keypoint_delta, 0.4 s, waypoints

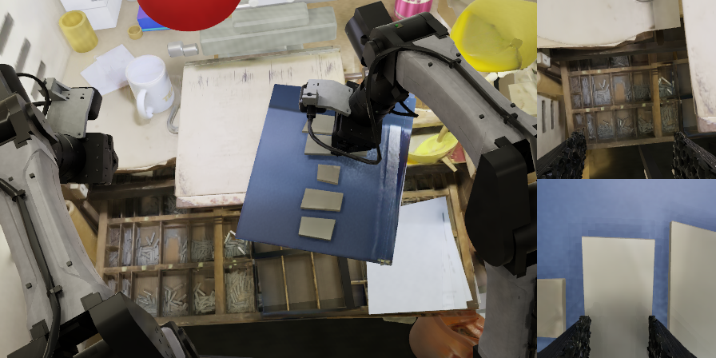R 61 676 471, -39 92 3, 17 4 98, 35. L -301 584 391, 4 88 48, 100 -1 -7, 50. Camera 816, -7 86 51, 100 8 0

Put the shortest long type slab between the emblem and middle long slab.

R496494497503500540491497471 L500500500505500500496500500
